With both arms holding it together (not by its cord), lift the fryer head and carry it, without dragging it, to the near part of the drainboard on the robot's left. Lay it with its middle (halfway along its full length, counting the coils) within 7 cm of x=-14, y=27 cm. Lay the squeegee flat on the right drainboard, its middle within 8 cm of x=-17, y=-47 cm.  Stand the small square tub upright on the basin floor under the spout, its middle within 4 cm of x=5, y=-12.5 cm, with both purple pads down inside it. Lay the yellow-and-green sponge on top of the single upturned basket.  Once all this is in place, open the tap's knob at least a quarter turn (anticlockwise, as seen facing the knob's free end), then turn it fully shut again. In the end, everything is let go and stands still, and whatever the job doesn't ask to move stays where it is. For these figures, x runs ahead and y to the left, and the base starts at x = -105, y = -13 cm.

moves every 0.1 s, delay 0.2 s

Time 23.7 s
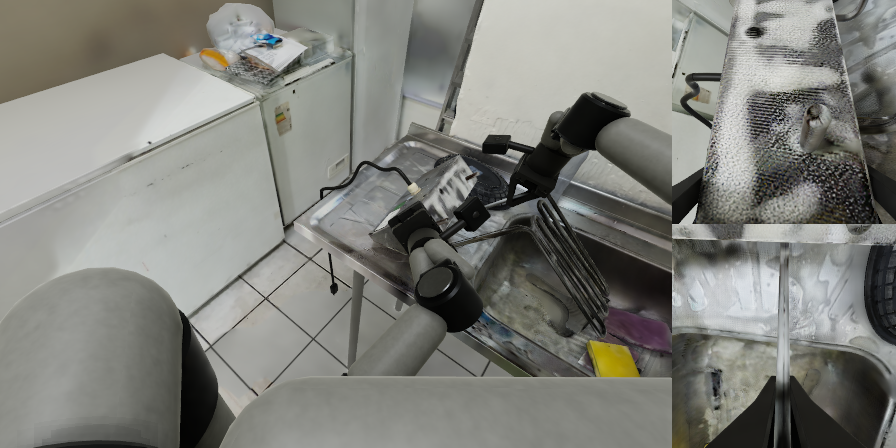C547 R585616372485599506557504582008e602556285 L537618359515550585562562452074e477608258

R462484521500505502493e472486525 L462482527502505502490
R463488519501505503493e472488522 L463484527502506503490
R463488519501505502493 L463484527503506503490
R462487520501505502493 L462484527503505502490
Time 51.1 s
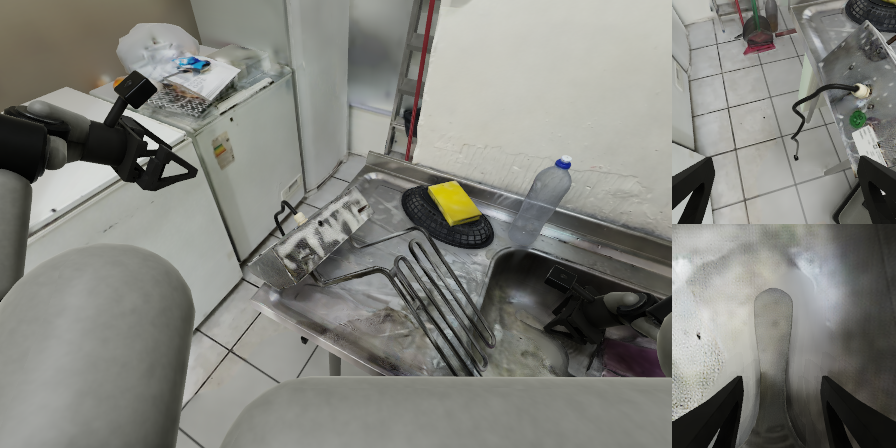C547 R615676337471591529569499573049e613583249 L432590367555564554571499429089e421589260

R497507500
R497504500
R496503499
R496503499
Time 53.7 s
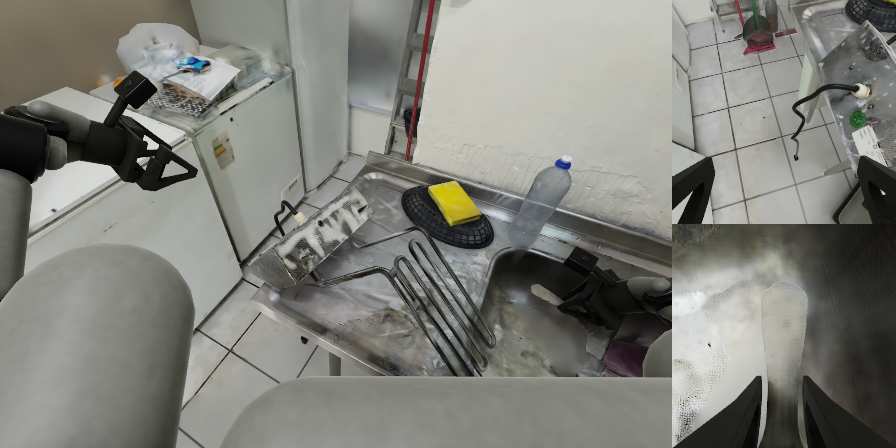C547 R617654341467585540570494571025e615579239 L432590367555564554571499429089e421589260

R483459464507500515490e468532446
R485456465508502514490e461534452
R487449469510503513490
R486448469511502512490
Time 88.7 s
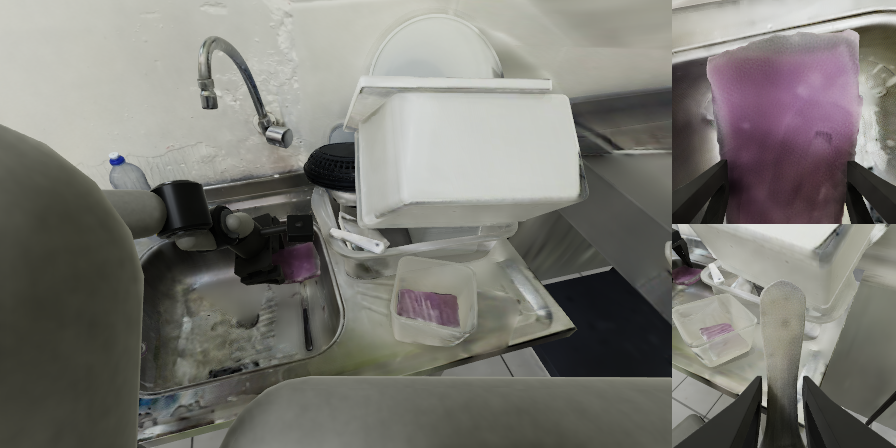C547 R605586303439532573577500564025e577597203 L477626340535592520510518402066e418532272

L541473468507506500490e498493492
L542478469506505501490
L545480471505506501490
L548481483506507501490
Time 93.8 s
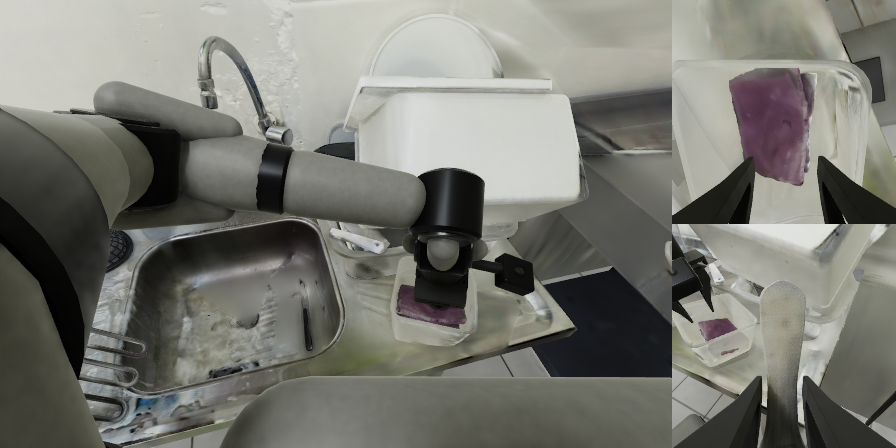C547 R605586303439532573577500564025e577597203 L542616315528596507475515404040e454542304

L495499489496499495500
L497499496
hold
hold
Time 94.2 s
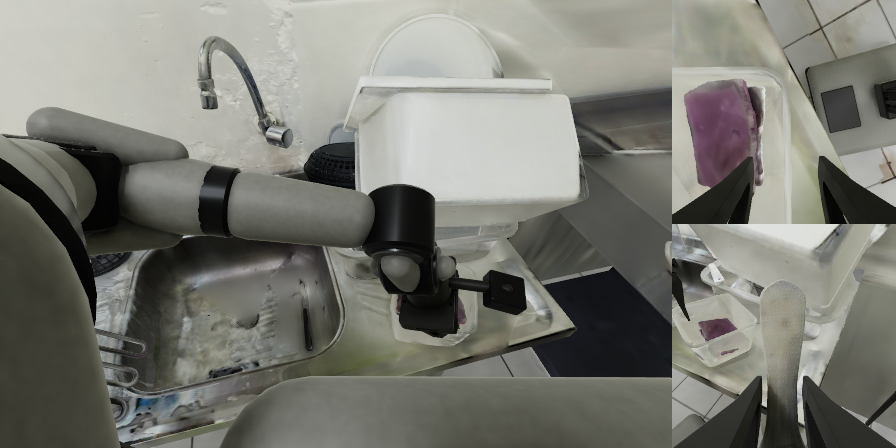C547 R605586303439532573577500564025e577597203 L539617308535594501476510403040e445543300

hold
hold
hold
hold
hold
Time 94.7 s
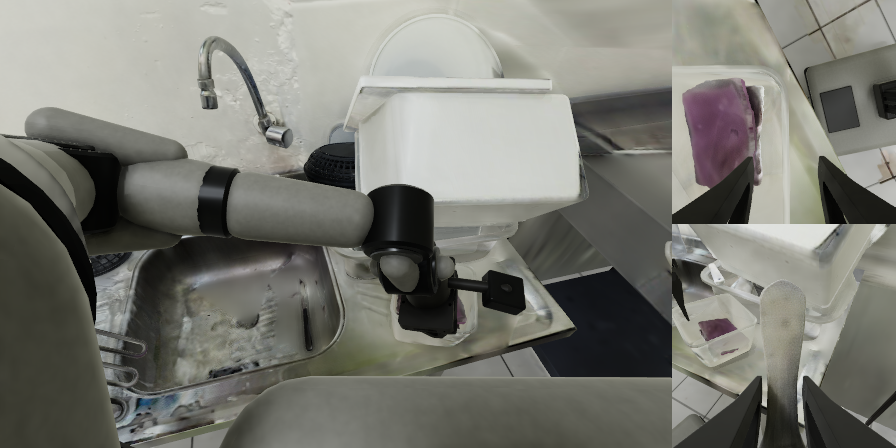C547 R605586303439532573577500564025e577597203 L539617308535594501476509403040e445544300

L500506503
L499513505
L498519504501499500500
L499519501
L500518500
L501515501
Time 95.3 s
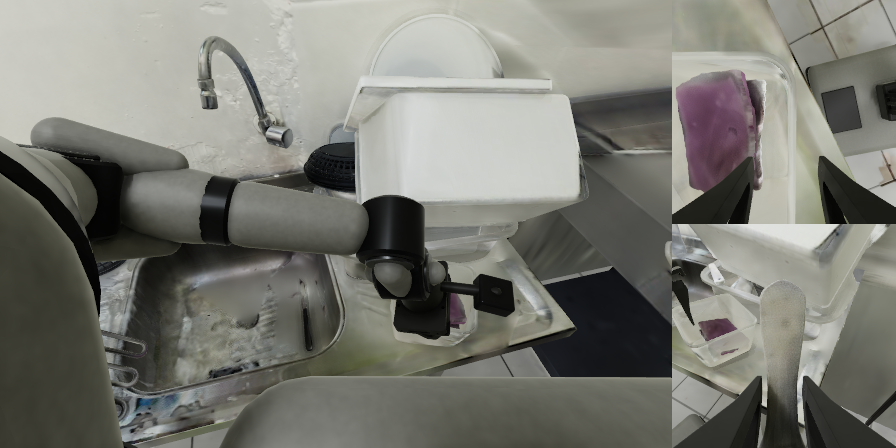C547 R605586303439532573577500564025e577597203 L538624309535594501478509403040e445546300

L502508500501501500460
L502502500501501500460
L503499501501501500476
L502499501501501500494
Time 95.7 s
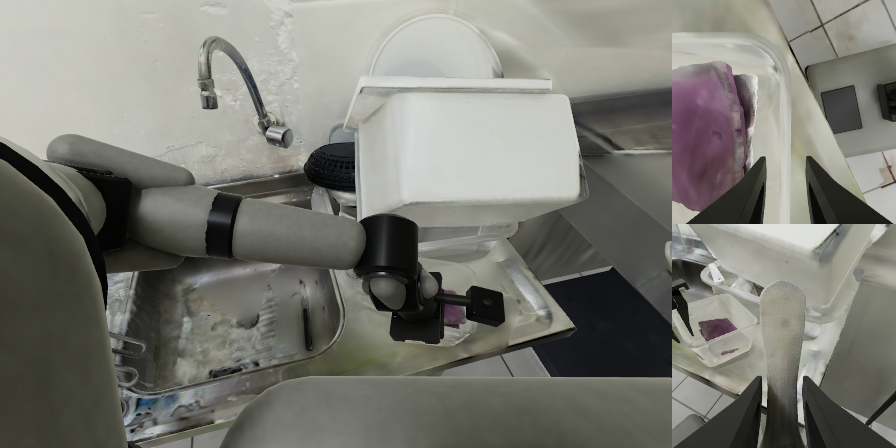C547 R605586303439532573577500564025e577597203 L538628309535594501478509403006e445548299

L502499501501500500494
L501499501500500500494
hold
hold
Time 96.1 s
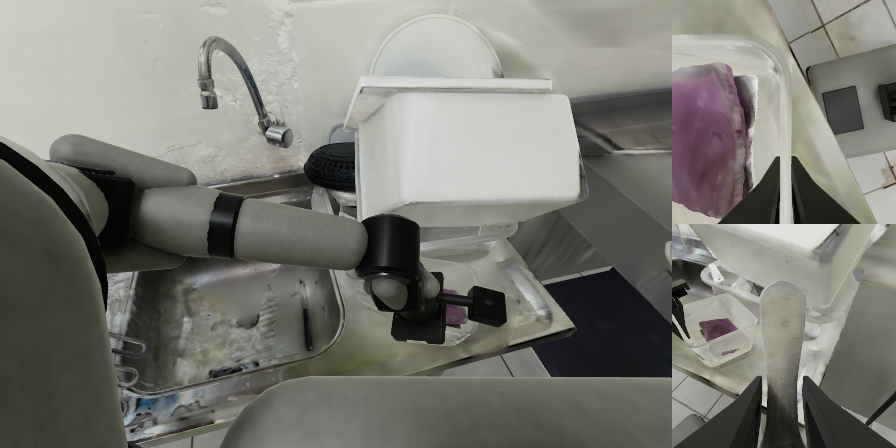C547 R605586303439532573577500564025e577597203 L538628309536593501477510403006e445548299

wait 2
L495489496
L491478491
L478475486500496500494
L464481489501492500495
L447491488500489501495
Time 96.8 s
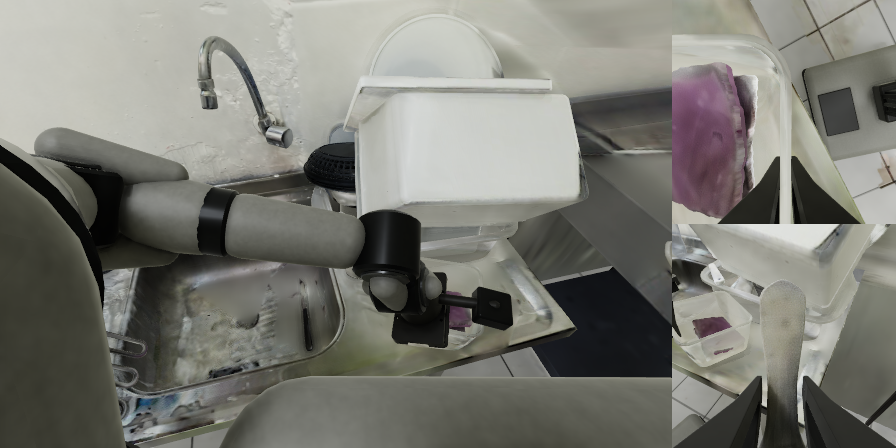C547 R605586303439532573577500564025e577597203 L536621305537593501478510403006e440545296

L438496488500487501495
L436498497500487500495
L436497509501488500495e469452447
R497507505499496498490 L436498520501489501494e480453451
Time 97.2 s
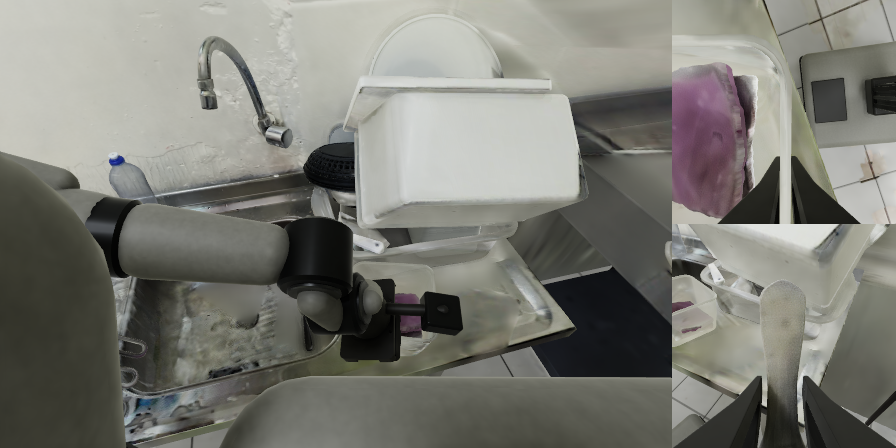C547 R605586303439532573577500564025e577596203 L514620300536593506493509401006e426535282

R494514511497493496490 L437499527501490502495
R490523518494487493490 L439500532502491501495
R488528523494484490490 L442500530501492500495
R486530526493481490490 L443502532501492501495
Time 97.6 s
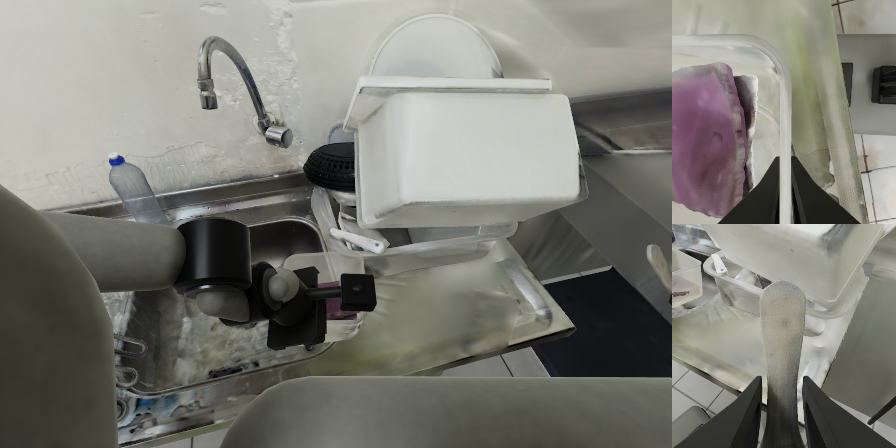C547 R603592306435538566571499571025e582595205 L490621309534593510506509401006e418522266

R486528527493481489490 L444504533501492501495
R482527526494481489490 L449512532500494500495
R478527524495481489490 L453521530499495500495
R472526521495481488490 L462533529
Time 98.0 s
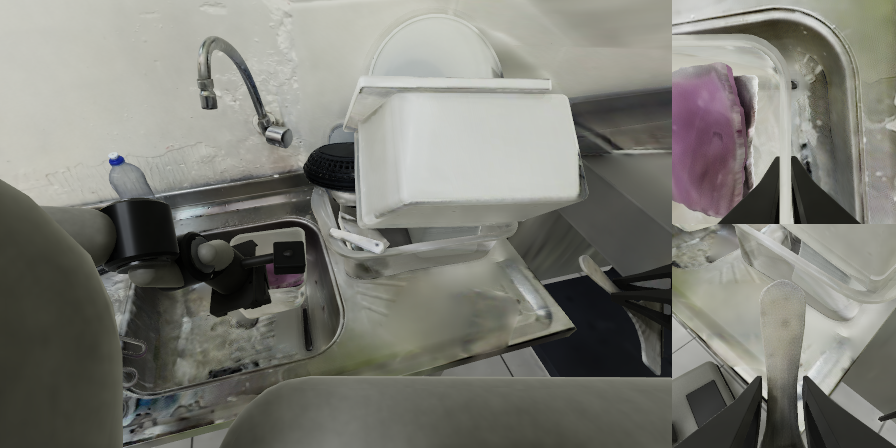C547 R596606316427553542550499587025e596591212 L467623324532593515516511402006e417520261

R467525519496481488490 L473540530
R458522515498481488490 L485542522
R451521513499481488490 L490541515
R447519510500481488490 L497535508
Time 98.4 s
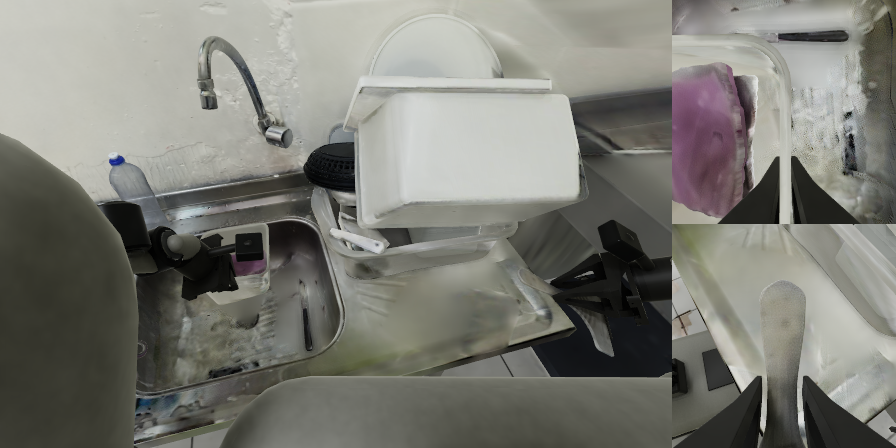C547 R582619323428567518526501597025e608585223 L451638337530594516519511403006e417529268

R447518509500481488490 L499530505
R448516507501482487490e530453560 L502529502
R451515506502482485490e517462562 L502528503
R458511505504484483490 L503526501
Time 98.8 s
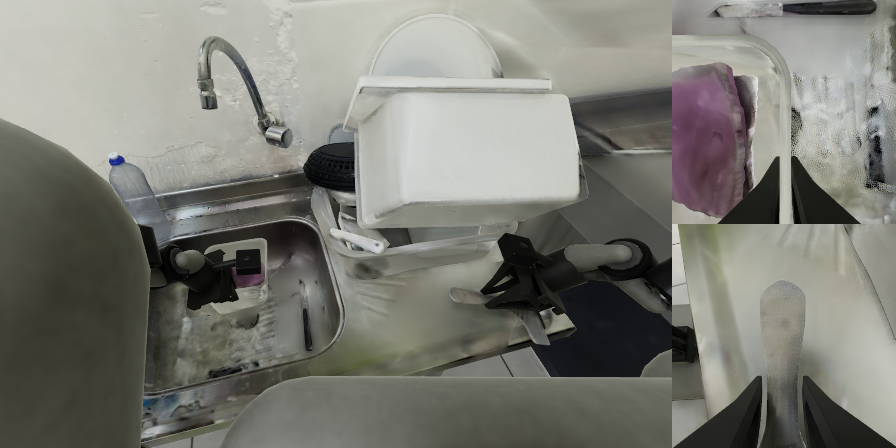C547 R558630324435576498499502600025e616577239 L449652339531594514519509402006e418539274

R456507507506486484490e485512538 L504525500
R461502508506489490490 L503513502
R473501509505494495490 L503502502
R487508509503499497490 L502498501
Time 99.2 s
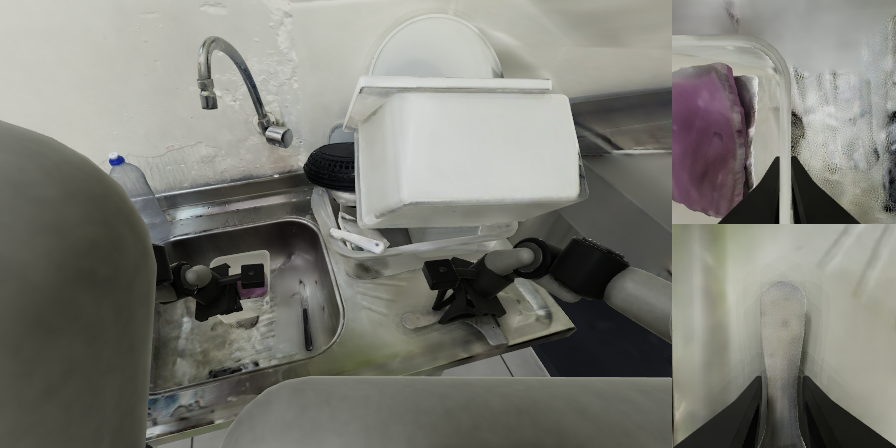C547 R541637322453587489479502598025e616574254 L450662338531594514519508402006e420546277

R489514503 L502498501
R495508502499500500526e497499507 L502498501501500499527
R499503500499500499526e501494506 L501498502501500499527
R501499502501500499522 L501498501501500500520
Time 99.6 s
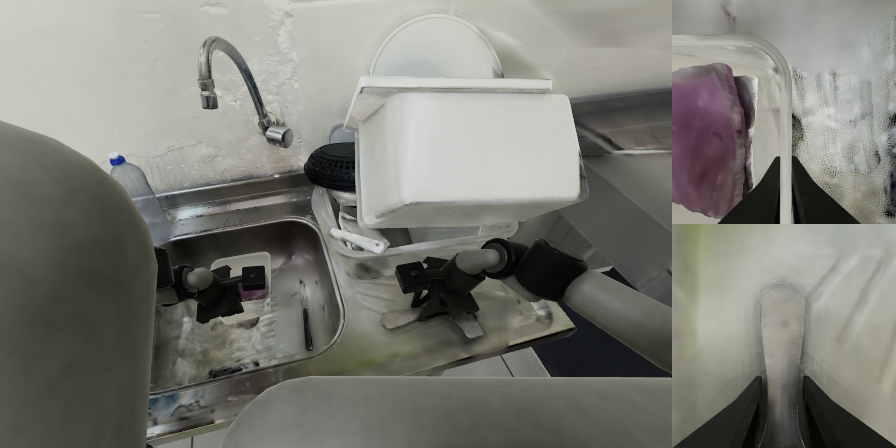C547 R537641324455589490478500598028e612579257 L450662338531594514519509402012e420547277

R503497504
R503498503
R502499502
R501499502
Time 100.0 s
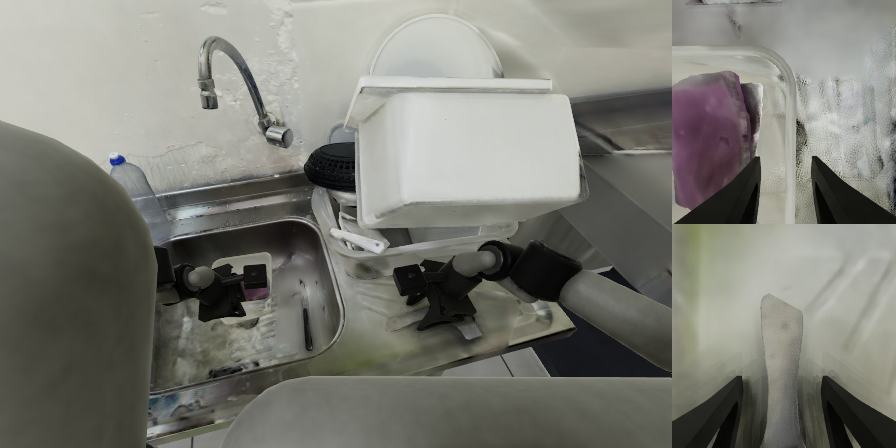C547 R537642324456589489478501598049e612578258 L451661339532593515518510402031e420547277

hold
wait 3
R506488499 L500486500
R512476499500501501500 L500473500
R526472500500506504500 L501453506501500500532
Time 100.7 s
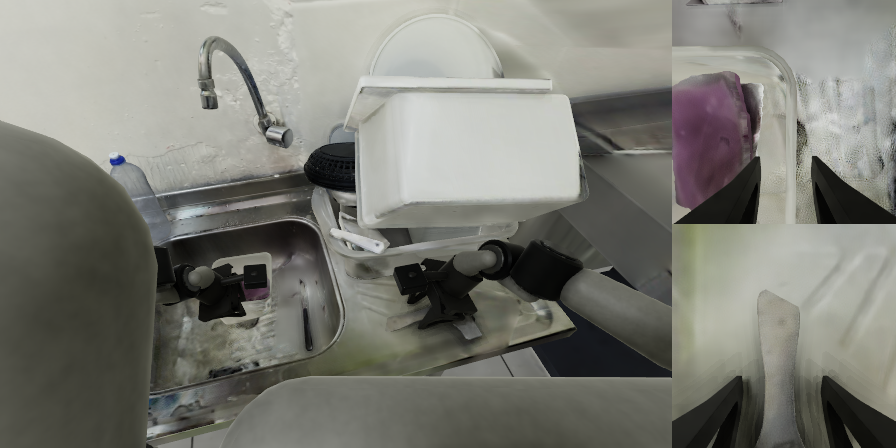C547 R537641323456589489478500597049e615575258 L452660338533593515517510402031e420544276

R538478496499510507500e529441489 L501443508501500500532
R549486488497513510500e529404496 L512441516502502500518
R558488487497516511500 L520446521503504501500
R566487492498518510500e497391513 L528449523504505501500
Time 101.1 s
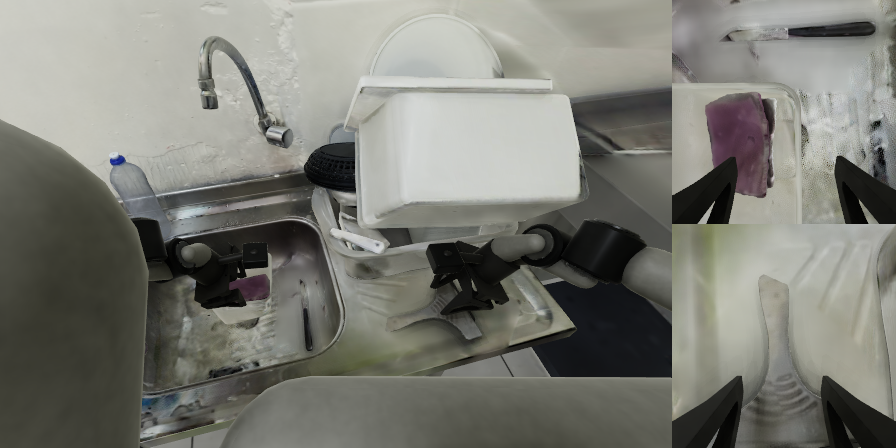C547 R548628324444582496490497599049e621554256 L455640342533593517516512402062e418534273

R567485492497519511500e487417509 L532449525505506500500
R554487496498515506500 L533450526505507500500
R533487502501509505500 L534449527504507500500
R511491500501504504500 L531451529503507502500
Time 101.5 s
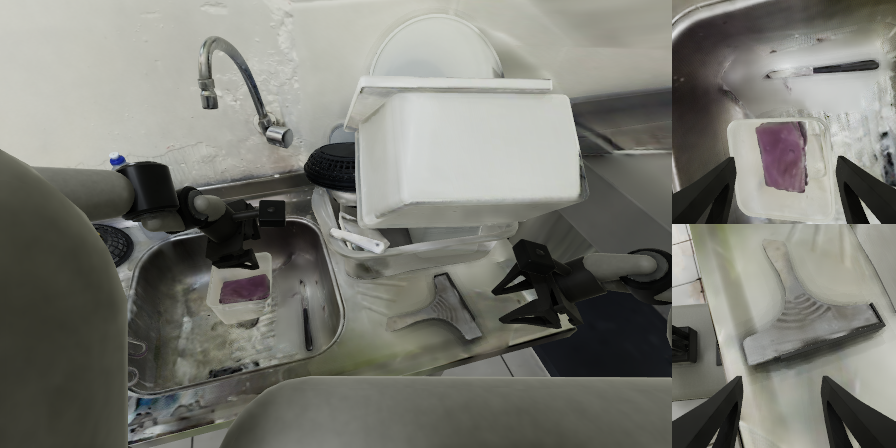C547 R573624320433574509514500599049e622524259 L466621351533592520507519402062e420526274

R506498500 L528453532504508504500e510494515
R500498501 L520460534503508508500e512497519
L511470532502508510500
L505479531500508512500
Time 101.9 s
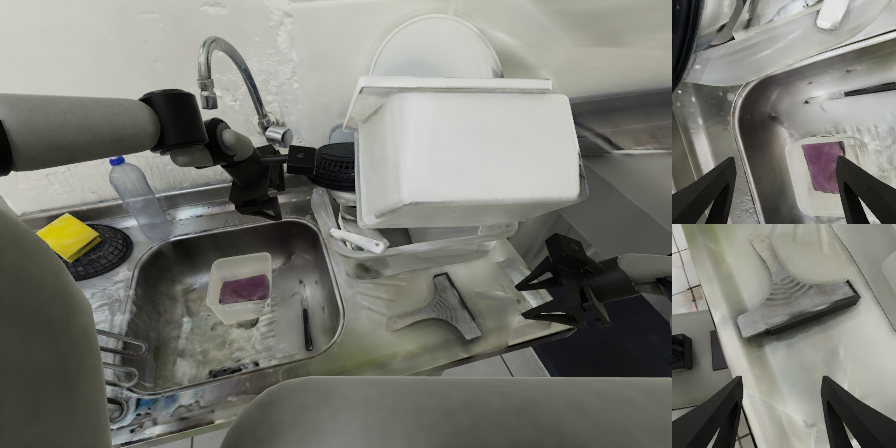C547 R576622320431571512517500599049e620520259 L476601365529593522495525403062e424522280

L500481532500507513500
L499483532501507513500
L499484531501508513500
L498487530500507513500
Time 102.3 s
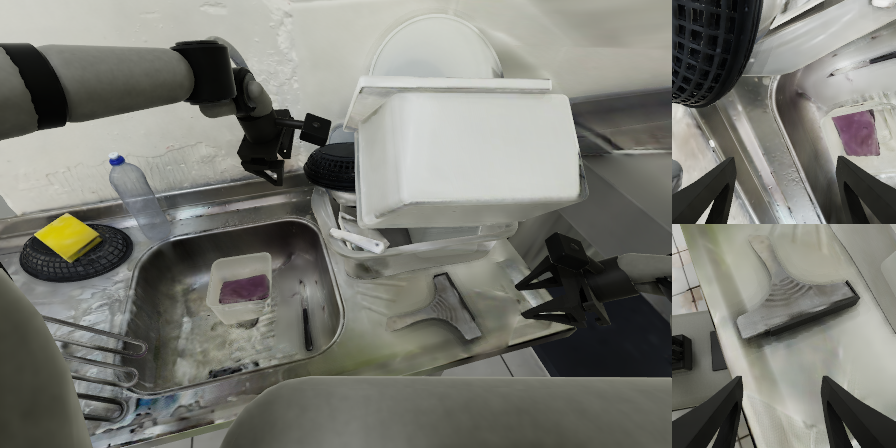C547 R576622320431571512517500598049e620520259 L475595377513597521481523405062e432522288

L498486530500507513500
L499486529500507513500
L499486529500507513500
L500488525499506511500
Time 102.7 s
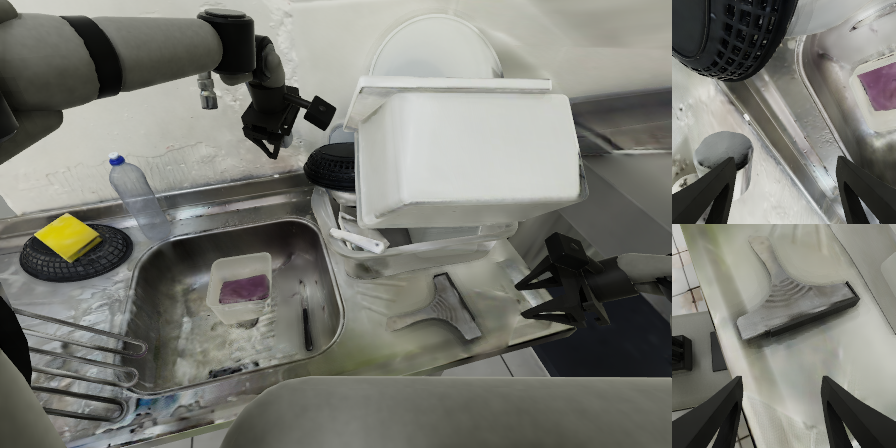C547 R575622320431571512518500598049e620520259 L472590390496598521468518407062e441522296

L501490521499505509500
L502495510499503505500
L503498502
hold
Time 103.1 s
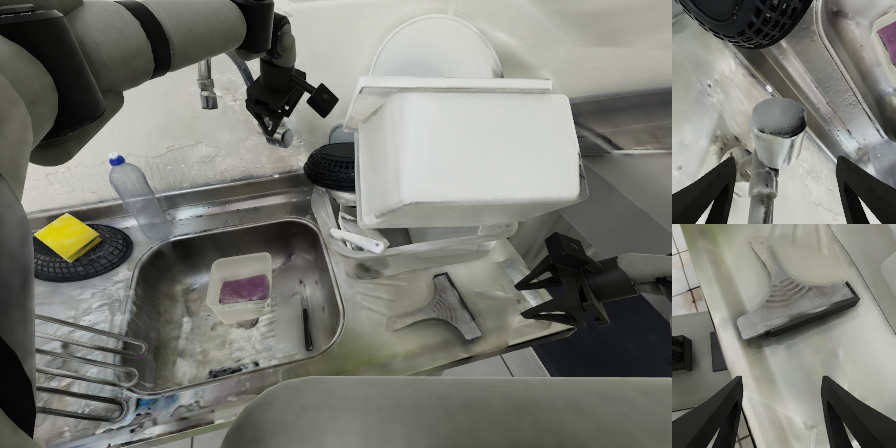C547 R575622320431571512518500598049e620520259 L472587399485596522459514410062e450523302

hold
hold
hold
hold
hold
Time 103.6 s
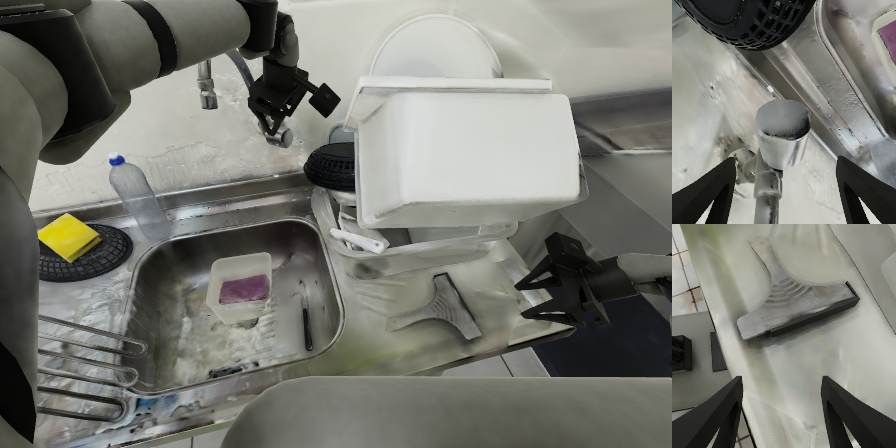C547 R575622320431571512518500598049e620520259 L472587398484597521459513410062e451523302

hold
L497506504
L494513508501500501500
L496520507
L499525503
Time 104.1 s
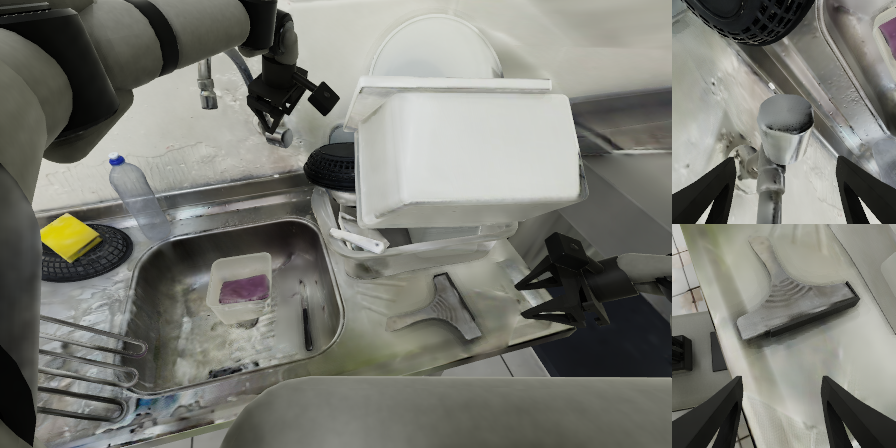C547 R575622320431571512518500598049e620520259 L470587401483596522459514410062e452524303

L502522501
L501518501
L501511501500500499495
L500505500500500499495
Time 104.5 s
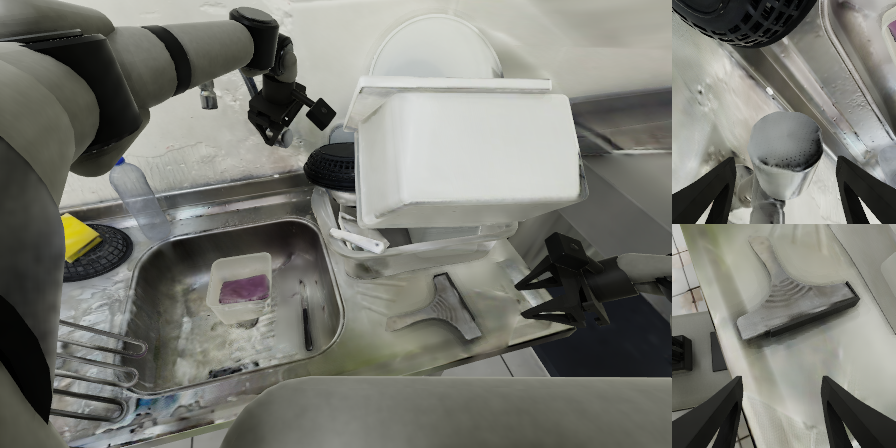C547 R575622320431571512518500598049e620520259 L470595401483596522459513410062e453527304

L500501501501500499492
L501500501501500500492
L501500500500500500492
L500501500500500500492
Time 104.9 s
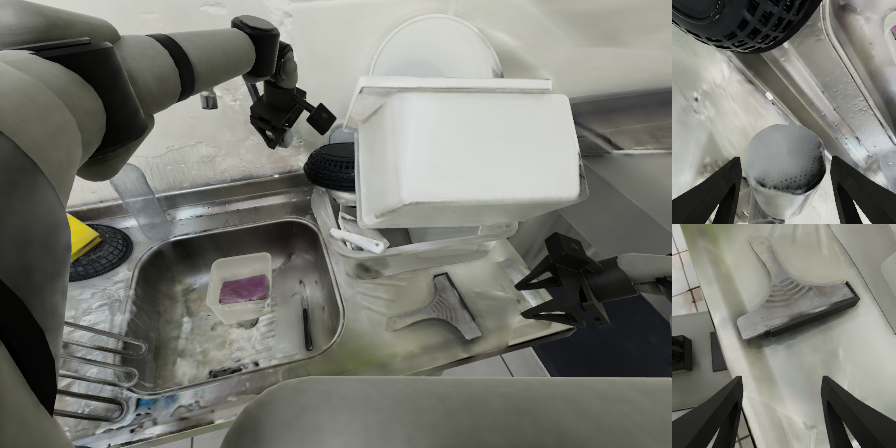C547 R575622320431571512518500598049e620520259 L470597401483596522459513410051e453528304

L500500500500500500492
L500500500500500500492
L500500500500500500492
L500500500500500500492
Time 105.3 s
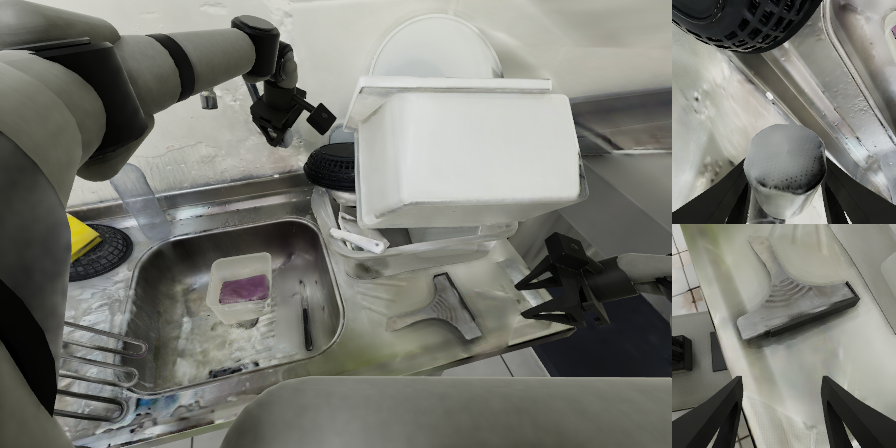C547 R575622320431571512518500598049e620520259 L470597401483596522459513410039e453528304

L500500500500500500495
L500500500500500500495
L500500500500500500506
hold
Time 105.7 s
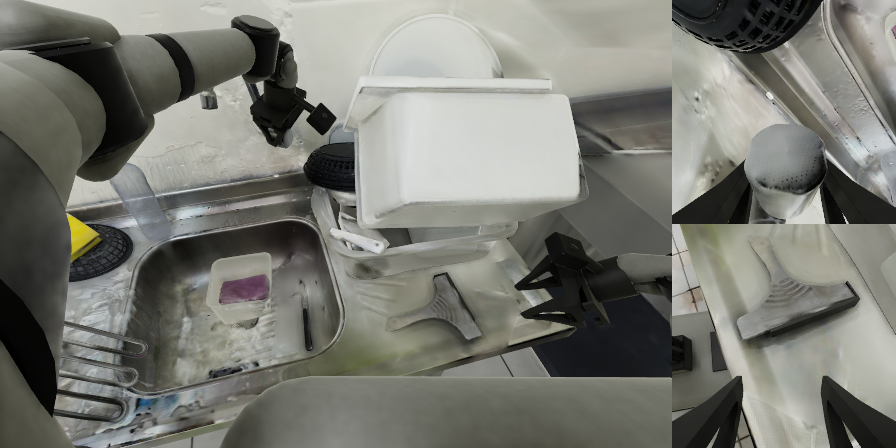C547 R575622320431571512518500598049e620520259 L470597401483596522459513410039e453528304

hold
hold
L500500500505499499500
L500500500510499498500
L503499501513499496500
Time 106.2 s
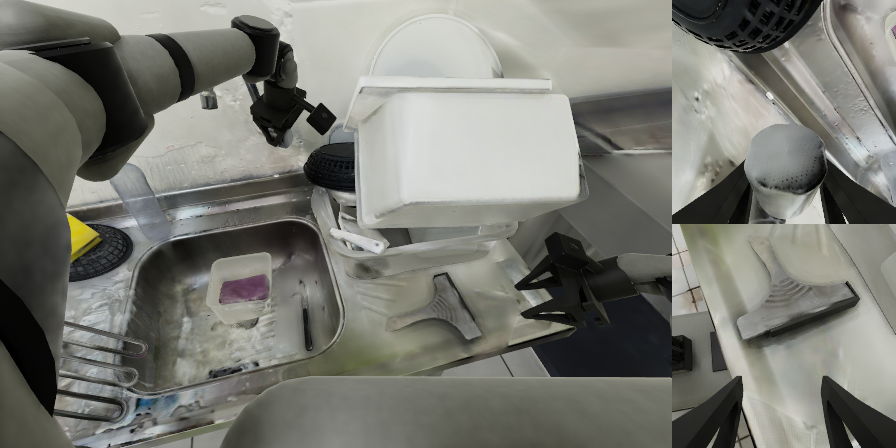C547 R575622320431571512518500598049e620520259 L470597401483596524459515410039e451528304

L499499501512499496500
L499499501513498497500
L499499501514498497500
L500499501514498496500
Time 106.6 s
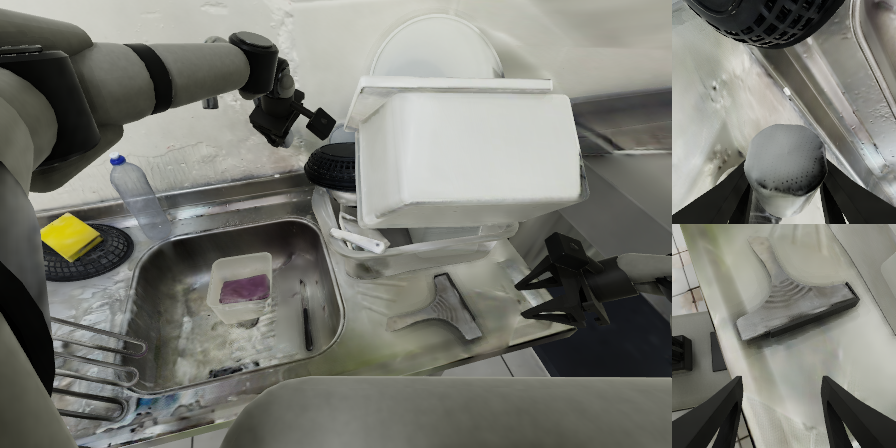C547 R575622320431571512518500598049e620520259 L470597402487590541462534414039e445528300

L499499501514498496500
L499499501515497496500
L499499501516497496500
L499498501515497495500
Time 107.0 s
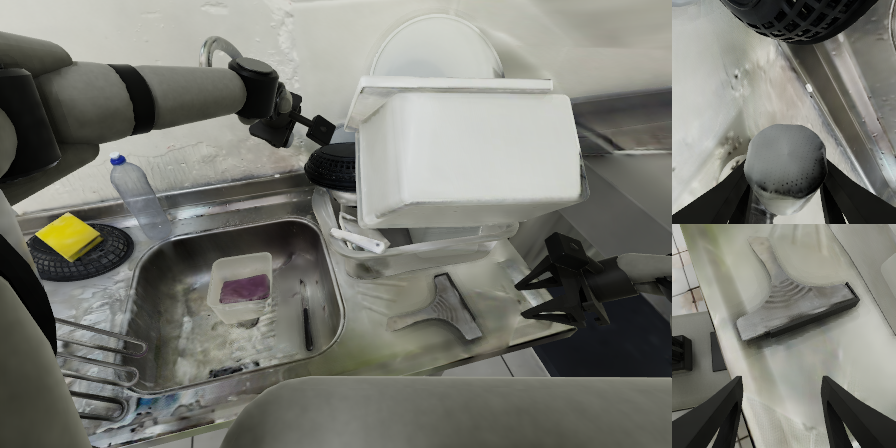C547 R575622320431571512518500598049e620520259 L471596402490581558468553421039e440529297

L499498501515497494500
L499499501515498493500
L499499501515499493500
L499499501515498493500
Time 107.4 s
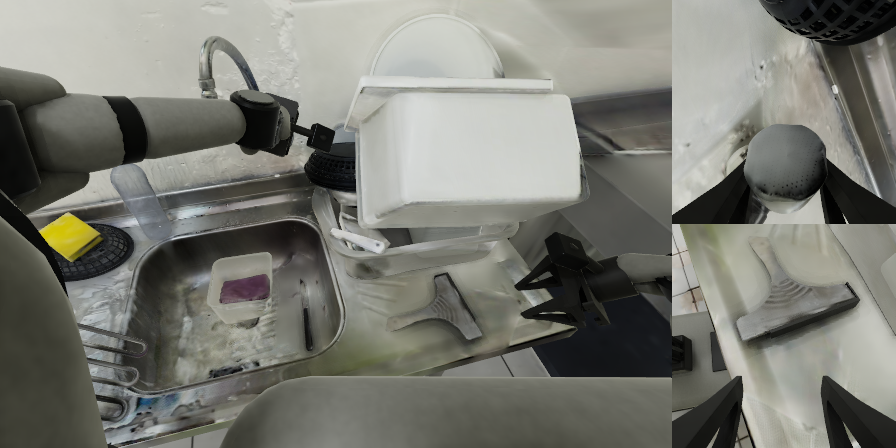C547 R575622320431571512518500598049e620520259 L471596403494567574475571434039e435534294

L499499500515498492500
L500499500515499492500
L499498501515499492500
L499498501514498492500
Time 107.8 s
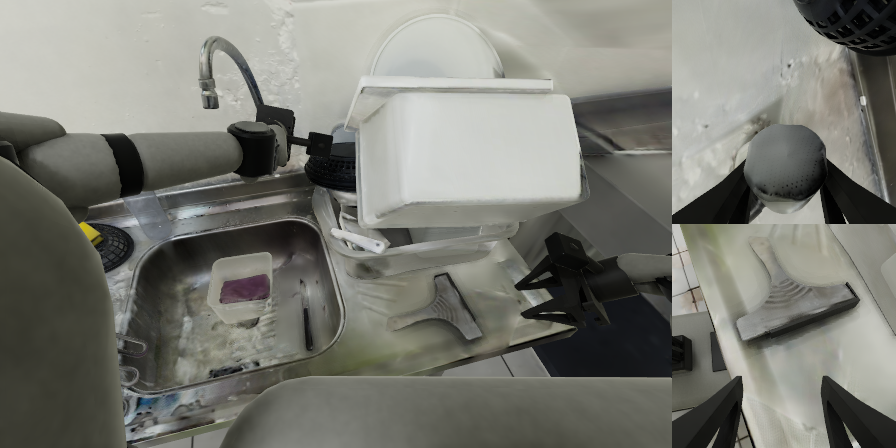C547 R575622320431571512518500598049e620520259 L471596403499549587484586452039e432541292

L500498500514498493500
L500498500514498493500
L500498500513499493500e497531493
L501498500512499493500e498534492
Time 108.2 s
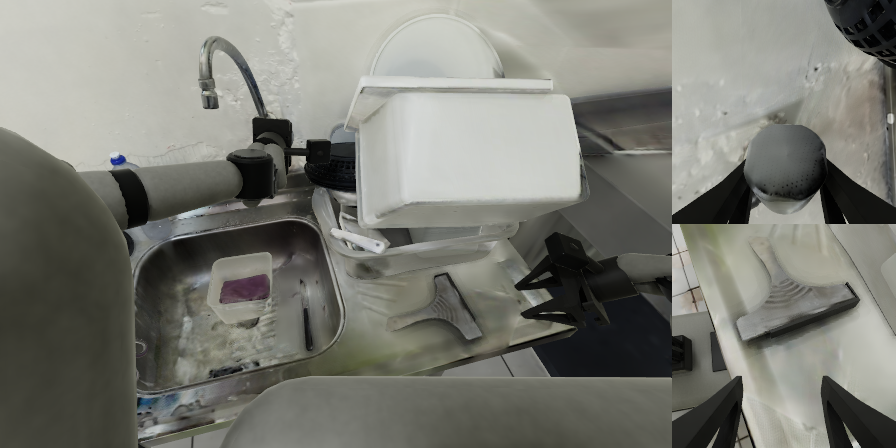C547 R576622320431571512518500598049e620520259 L471596403501529596495596471039e431550290

L499499500512499494500
L500500500511499494500
L501499500511499494500
L501496501511499495500e506531492
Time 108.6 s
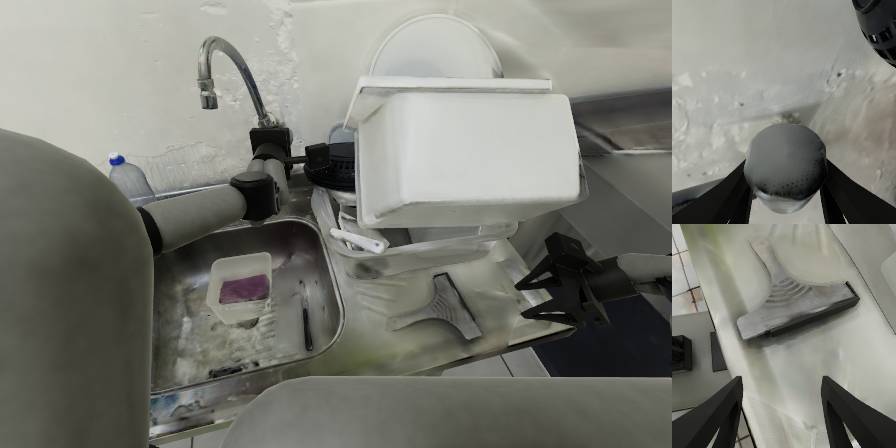C547 R575622320431571512518500598049e620520259 L470595403501512599504599488039e431562287

L502496501511500495500e507536489
L501499500509500495500
L501498500509500495500
L501498500509499495500e517537487
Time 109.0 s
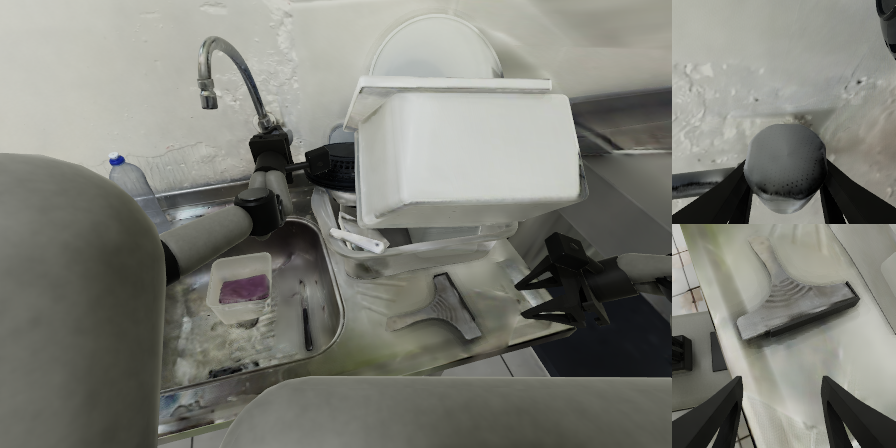C547 R575622320431571512518500598049e620520259 L470595403501497600511599503039e434575284

L501499500509499495500
L502498500508500496500
L502498500508500496500
L502497500505499497500e518519493
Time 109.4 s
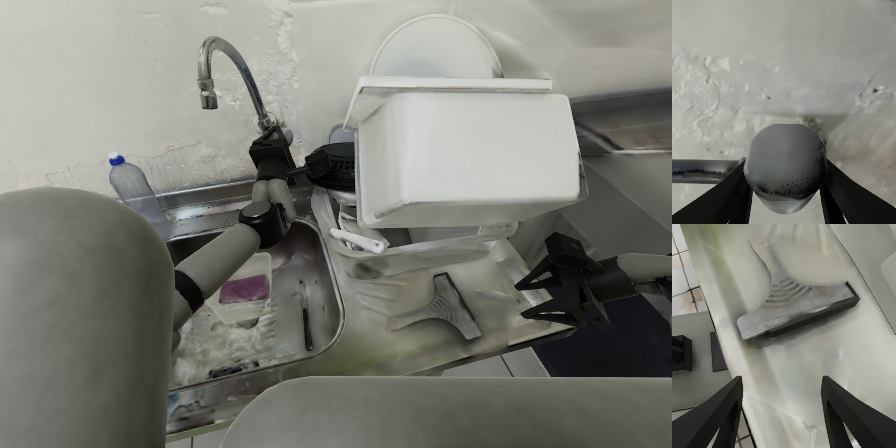C547 R575622320431571512518500598049e620520259 L470595403499485599516597515039e440587280

L502498500
L502497500
L502495501
L502495501
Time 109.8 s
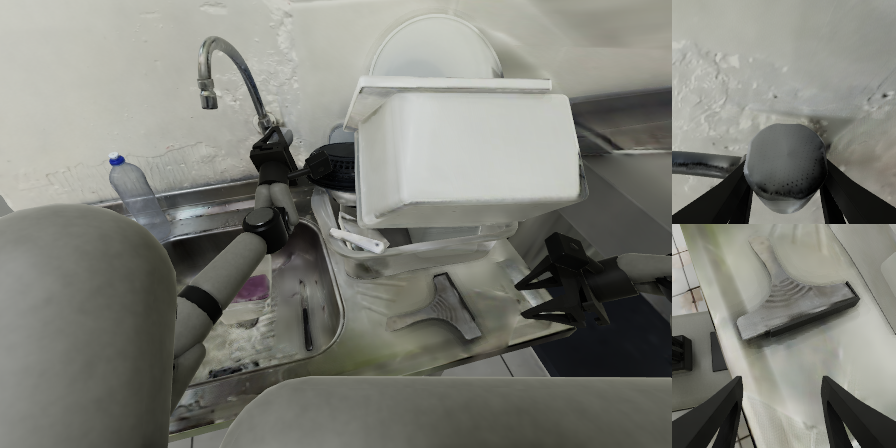C547 R575622320431571512518500598049e620520259 L470595403498480598518596520039e445592278

L502495501
L501495501
L501497500
L501498500
L501498500
hold
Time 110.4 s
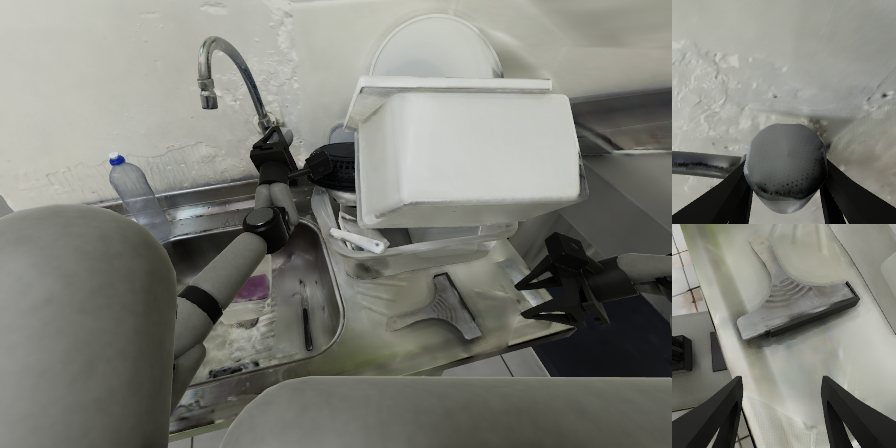C547 R575622320431571512518500598049e620520259 L470595403498481598518596519039e444592278

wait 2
L501499500496501502500
L500499500491501504500
L501498501489502506500
L500498501489502506500e493500494
L500499500489501506500e494500494
L500500499489501506500
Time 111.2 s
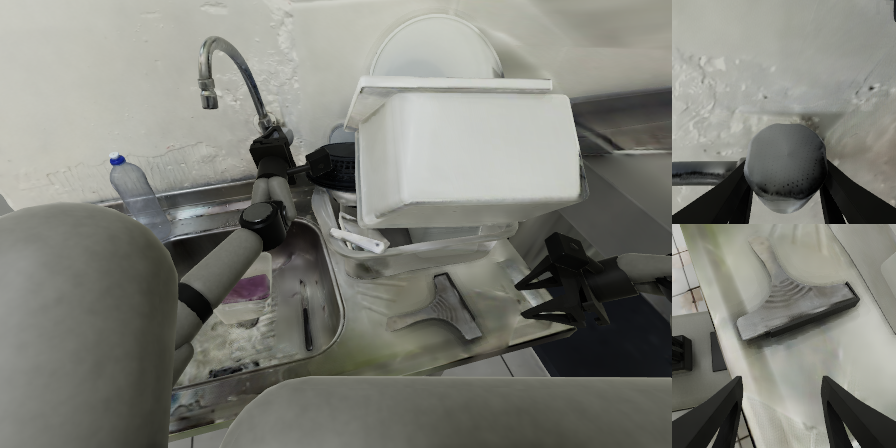C547 R575622320431571512518500598049e620520259 L471595403500496600512599504039e441590277

L500499500488502507500
L500498500487502507500
L500499500487501507500
L499499500487501507500
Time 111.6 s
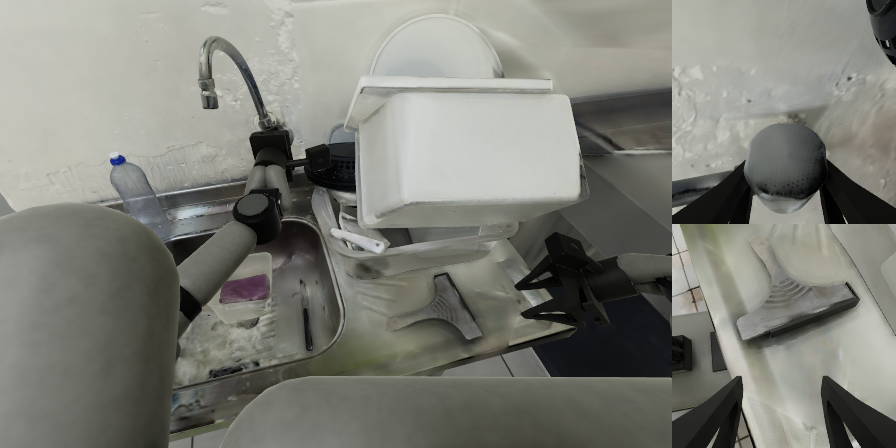C547 R575622320431571512518500598049e620520259 L471595403501513599504599487039e437587276

L499499500486501508500
L499500500485501508500
L499500500486502508500
L498500500486502508500
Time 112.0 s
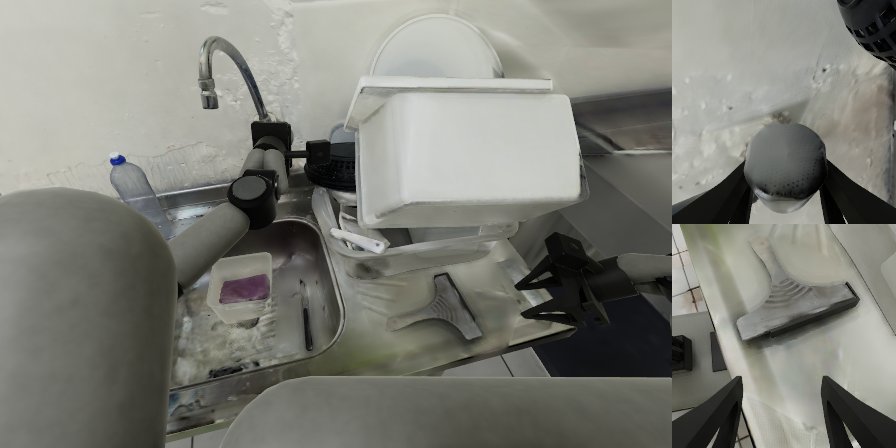C547 R575622320431571512518500598049e620520259 L471596403500533594494594467039e432579279

L498500500485501508500
L499500500484501508500
L498500500485502508500
L498500500485502508500
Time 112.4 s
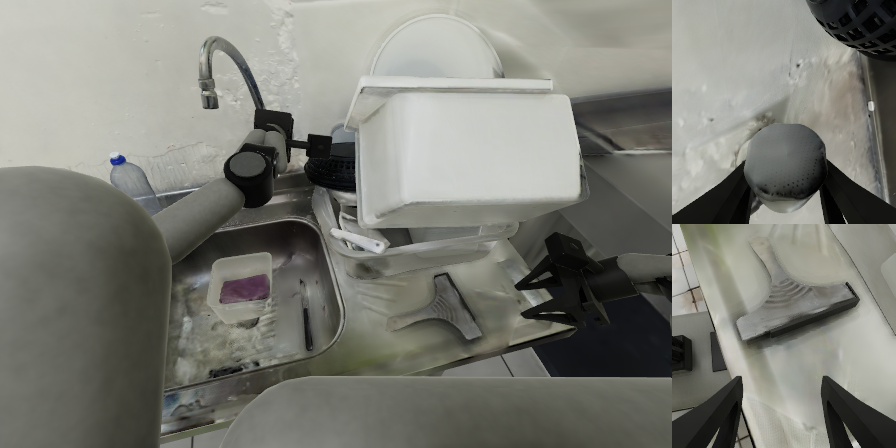C547 R575622320431571512518500598049e620520259 L471596403497552585484584448039e430571284

L498501500485502508500
L498501500484501508500
L499501499484502507500
L499500499484503505500
